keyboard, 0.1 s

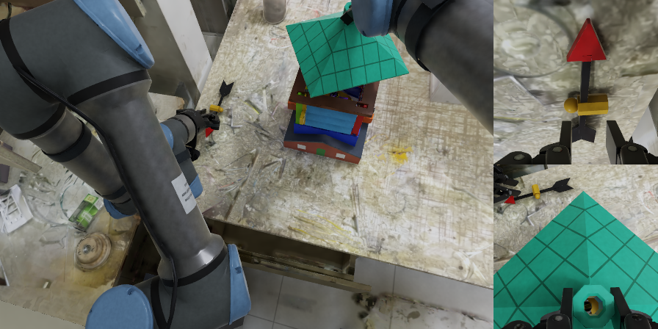R 141 467 508, -42 86 28, 55 0 83, 27. L -224 821 535, 19 71 68, -94 -6 32, 26. Camera 885, -12 91 40, 99 13 0

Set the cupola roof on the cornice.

R> f1 x27
